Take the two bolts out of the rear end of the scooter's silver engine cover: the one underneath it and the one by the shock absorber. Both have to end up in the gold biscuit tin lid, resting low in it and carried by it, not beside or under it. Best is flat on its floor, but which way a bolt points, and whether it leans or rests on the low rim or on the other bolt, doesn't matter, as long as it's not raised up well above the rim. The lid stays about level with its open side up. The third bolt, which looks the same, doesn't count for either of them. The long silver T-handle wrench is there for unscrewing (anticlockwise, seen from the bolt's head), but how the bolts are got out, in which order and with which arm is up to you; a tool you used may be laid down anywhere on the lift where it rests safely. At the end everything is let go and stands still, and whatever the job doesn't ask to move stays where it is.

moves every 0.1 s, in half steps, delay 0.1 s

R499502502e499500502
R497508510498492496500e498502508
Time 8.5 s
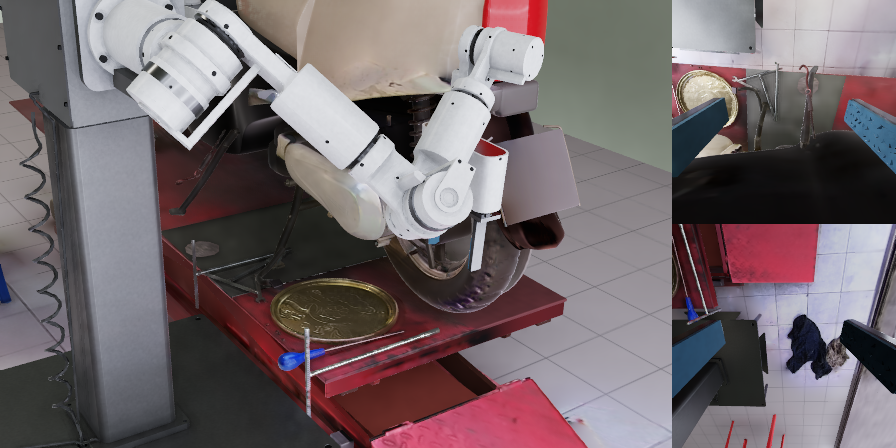C524 R543666601496600501551503414094e522627553 L424653773498600496443502582094e379618789

R497520517494484491500e496504514
R497530524490478489500e493506519
R497538531489472487500e490508524
R498542538487464483500e488512528
R496546545485458479500e485512533
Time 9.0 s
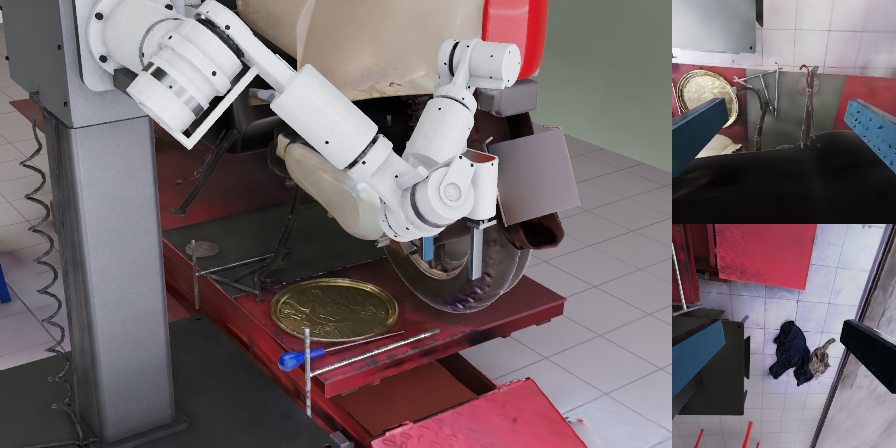C524 R542676607507599492568489428094e520630558 L424653773498600496443502582094e379618789

R497546552485452475500e485512533
R495542558484446472500e484512535
R495536567484440469500e483510536
R493528577485434467500e482508538
R491518588487430464500e482508538
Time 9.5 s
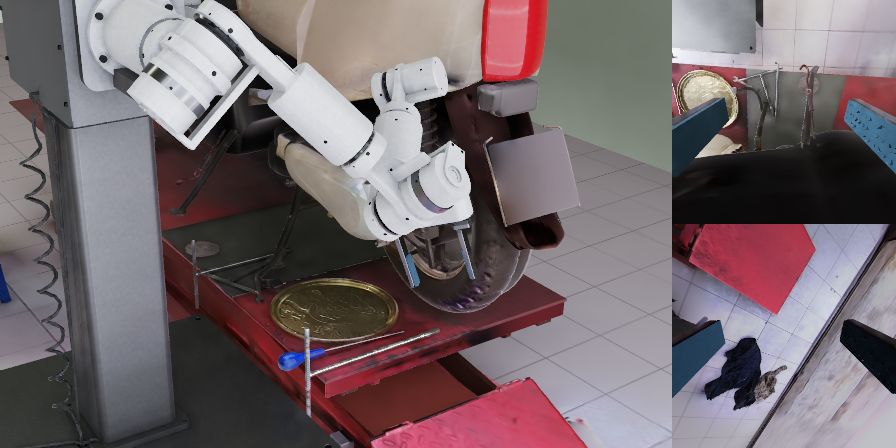C524 R542687620535593488587463468094e516632566 L424653773498600496443502582094e379618789

R483508597486428461500e483506539
R473498606487428459500e482502541
R463488611490426459500e484500537
R453482612490426459500e485500536
R440476611492428460500e486498534
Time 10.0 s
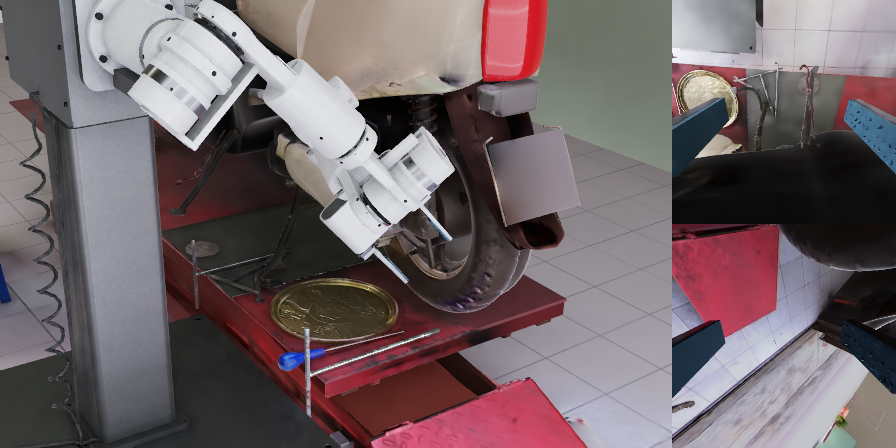C524 R537688646567573513568433530094e511634575 L424653773498600496443502582094e379618789

R430470605493432461500e489496533
R424468594494438464500e490496532
R423470584496446467500e490496529
R425474569499454471500e493496524
R435478554498462476500e496496519
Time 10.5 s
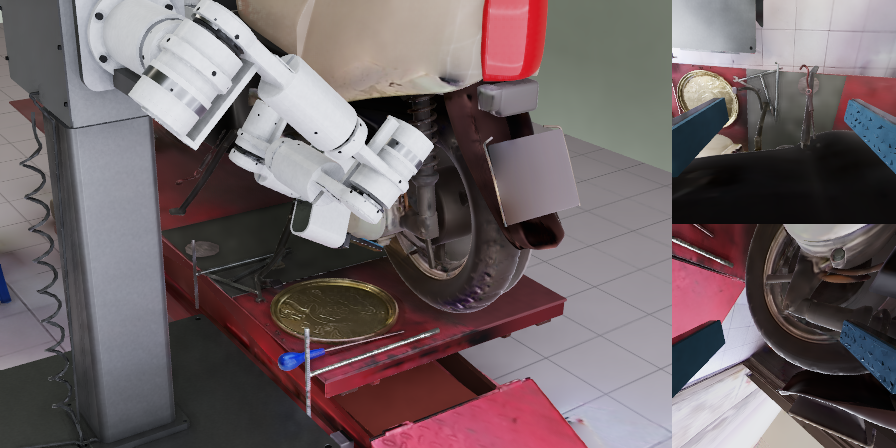C524 R519681671570552549516421559094e509633582 L424653773498600496443502582094e379618789

R449482537499472483500e497496512
R469488521501482491500e500496507
R486494508500492496500e503496502
R496496502
hold
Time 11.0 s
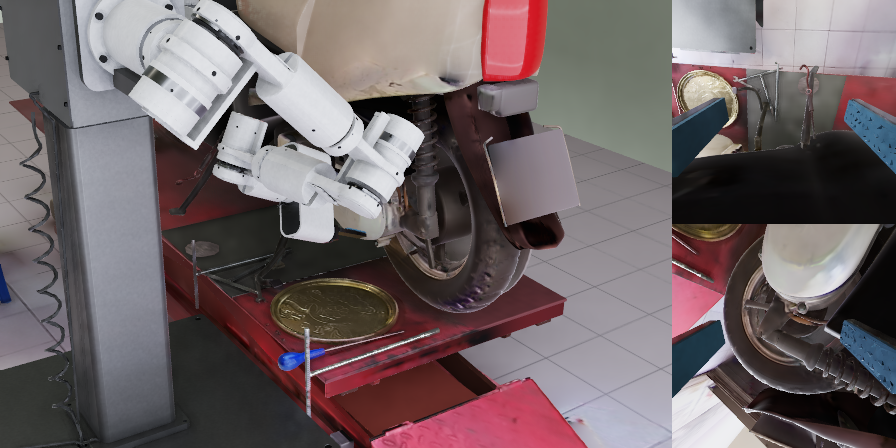C524 R511679678566544561497421561094e508633585 L424653773498600496443502582094e379618789

hold
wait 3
R506502509503502495460
R515504518507504488460
R515504518508504486460
R512506519507502488460
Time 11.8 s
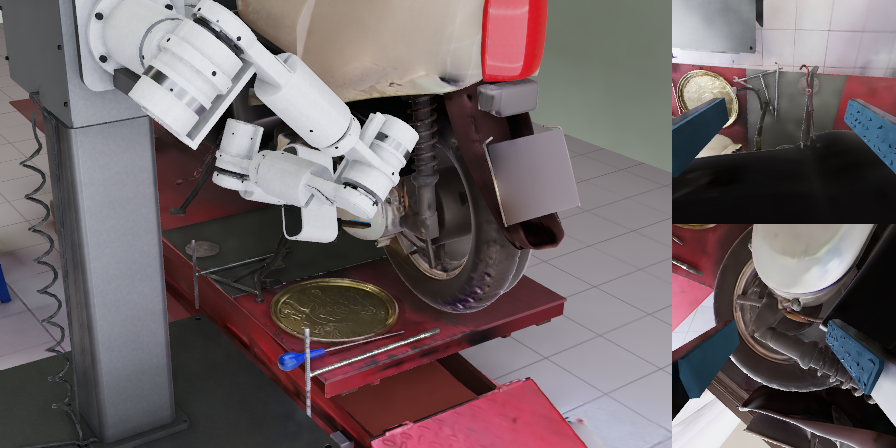C524 R513678680570538561493419559064e506634586 L424653773498600496443502582094e379618789

R514506523508504486460
R514504520507504488472
R510504518506502490485
R511504516507502488494
R510504515506502490500
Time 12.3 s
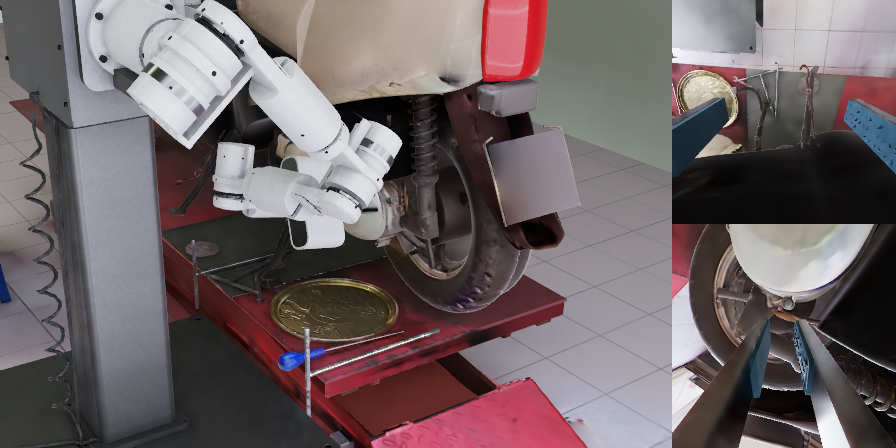C524 R517680685575526561485417553018e500637589 L424653773498600496443502582094e379618789

R508504514505502491500
R509504512505502491500
R507502511504502493500
R505502510504502493500
R505502510504502493500e478516498
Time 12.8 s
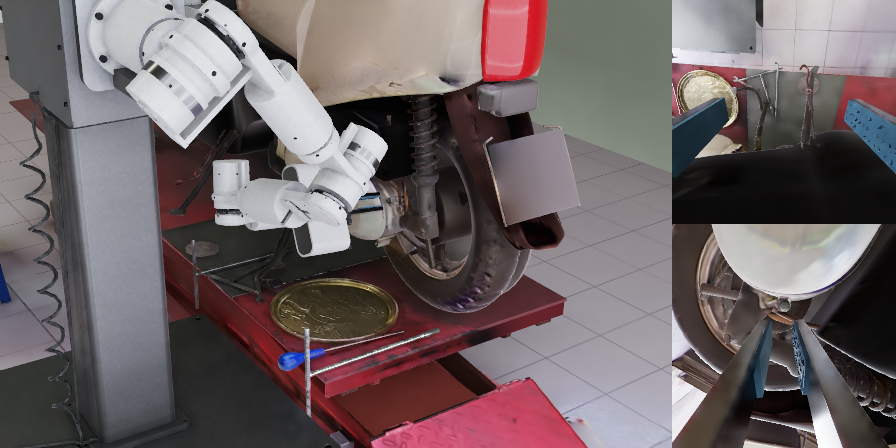C524 R519680688578517560480416550016e495639591 L424653773498600496443502582094e379618789

R505502508503502495500e478516494
R506502506502502497500
R504502505502500497500
R503502507502500497500
R504502505502502497500
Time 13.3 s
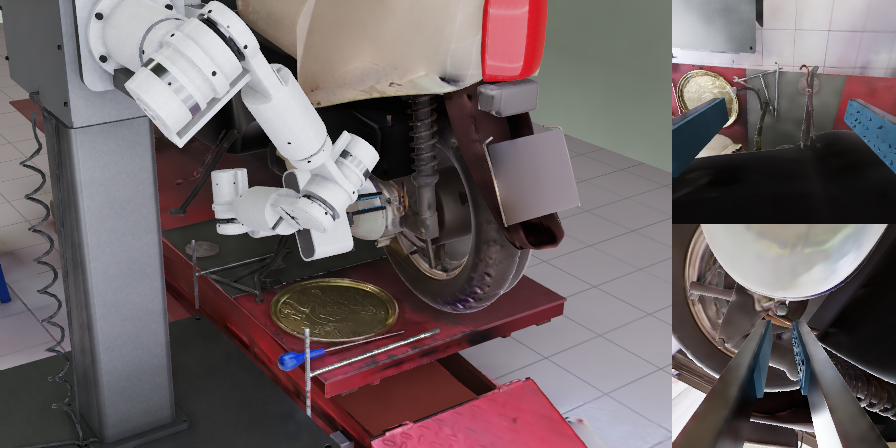C524 R521681690579511560476416548016e491642592 L424653773498600496443502582094e379618789

R503500507502502497500
R504500505e484512495
R502500504502500497500e485512493
R503504502
R502502504501500498500
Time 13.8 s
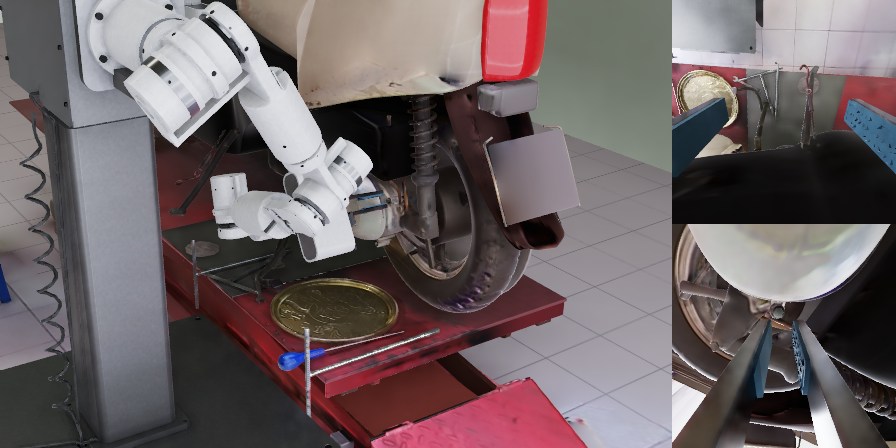C524 R522681691580508559474415547016e488643592 L424653773498600496443502582094e379618789

R502500504502500497500
R502500504
R501502505501502498500
R502502504e481510496
R502500504502500497500e484512492
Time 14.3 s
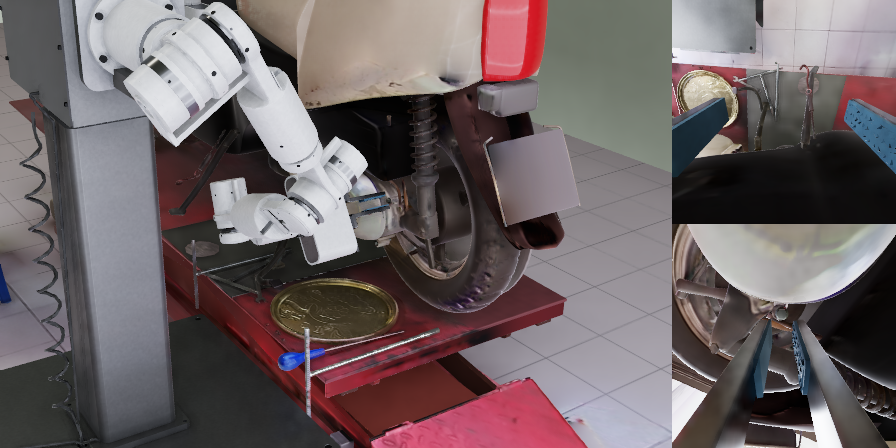C524 R522682692581506559473415546016e486643593 L424653773498600496443502582094e379618789

R502502501
R502502504
R502500504501500498500
hold
hold
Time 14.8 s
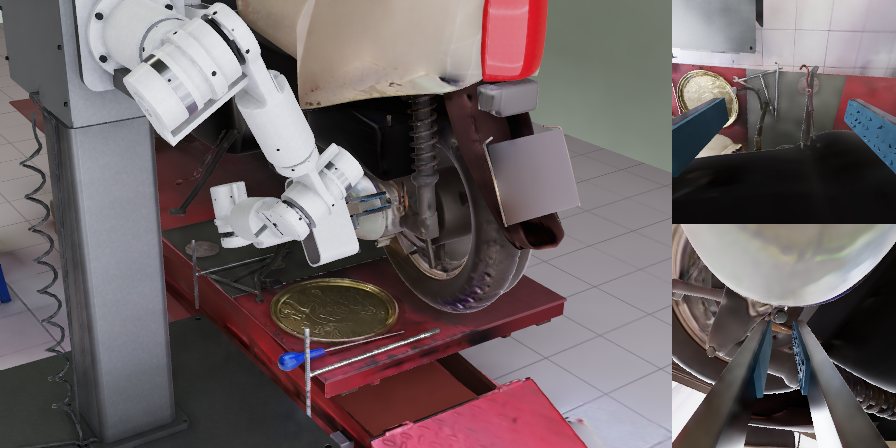C524 R523682693581504559471416545016e483645593 L424653773498600496443502582094e379618789

hold
hold
R502502501510502506500
R502502504518502513500
R502502504516500512500
R503502502516500512500
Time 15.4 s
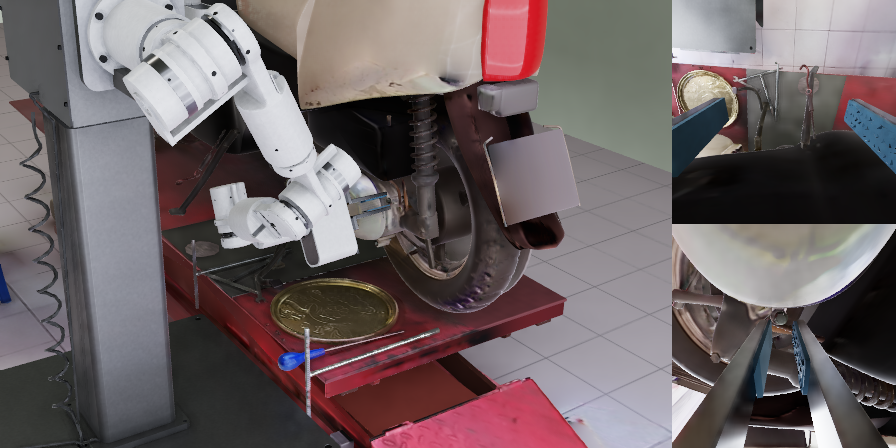C524 R523682694581503559476411538016e482645593 L424653773498600496443502582094e379618789

R502502504516502512500
R502502504514502511500
R503502502512500507500e489510491
R503502502512500507500e490510489
R502504501514500511500
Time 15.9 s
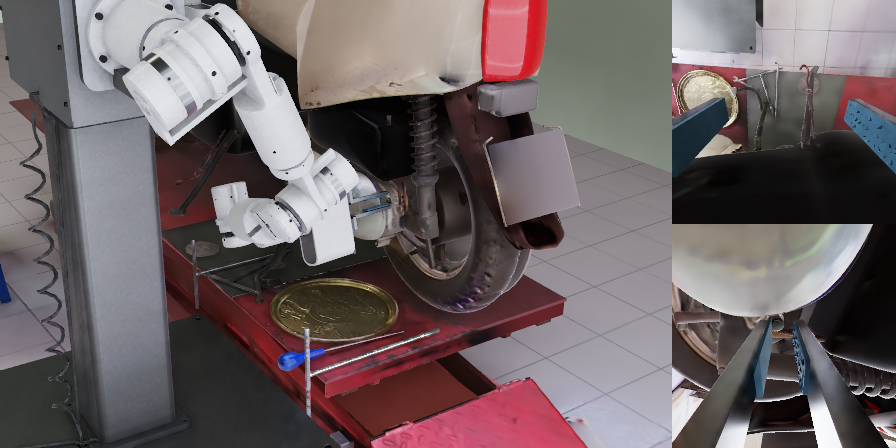C524 R523682695581503559486404524016e480646593 L424653773498600496443502582094e379618789

R503502502514500511500
R503502502511500509500
R502502504513502510500
R502502504514502511500
R503502502514500511500
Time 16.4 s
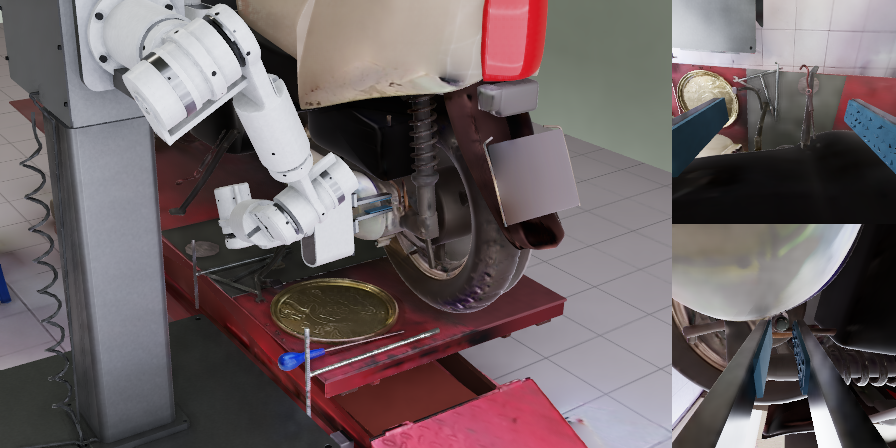C524 R525683695581504558496401511016e479646593 L424653773498600496443502582094e379618789

R503502502514500508500e490508494
R502502501507500504500e489506495
hold
hold
hold
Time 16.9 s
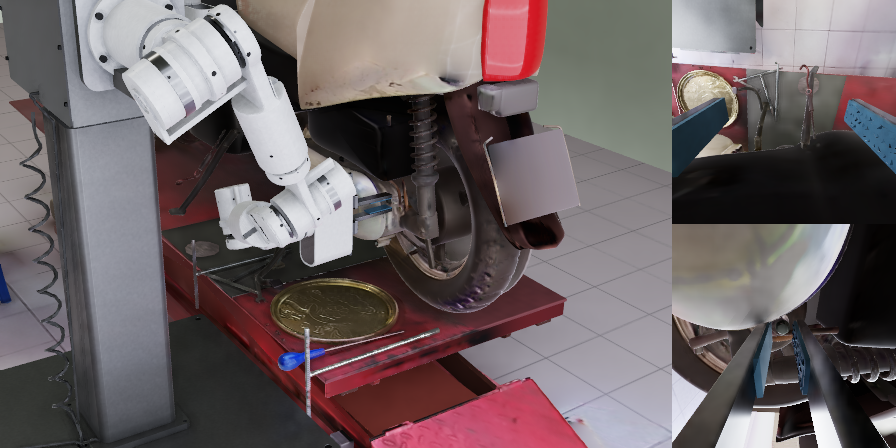C524 R525683695581503559500400505016e478647592 L424653773498600496443502582094e379618789

hold
hold
R501500498
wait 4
R500500500500500500490
R500500500500500500490
hold
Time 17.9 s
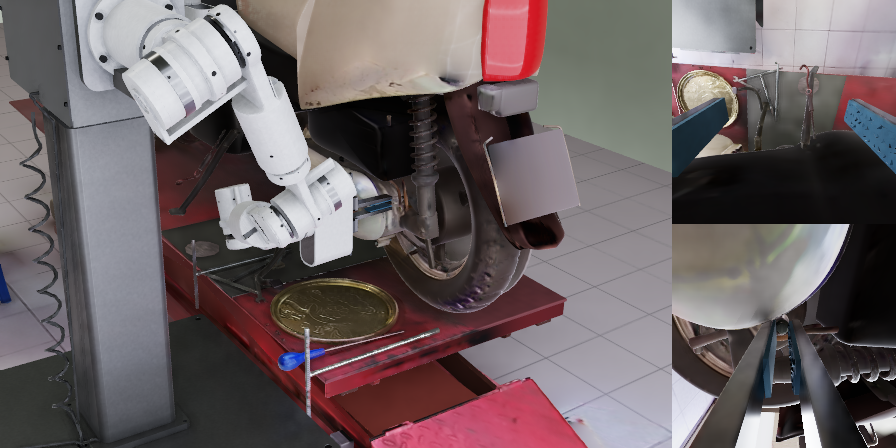C524 R525683695581503559500400505008e478647592 L424653773498600496443502582094e379618789

hold
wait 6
R500498500487500490500
R500498500474500482500
R500500500470500480500
R500500500470498477500
